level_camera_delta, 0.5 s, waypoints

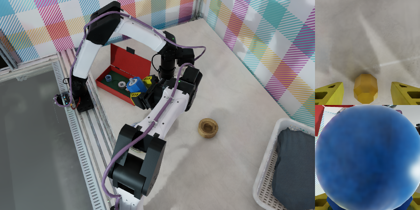R -64 635 487, -80 33 50, -51 5 -86, 50. L 41 847 665, 0 100 1, 17 0 -98, 47. Camera 865, 0 83 56, 100 0 0

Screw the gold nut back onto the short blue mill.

R500500500500500500488 L500501501500500500498
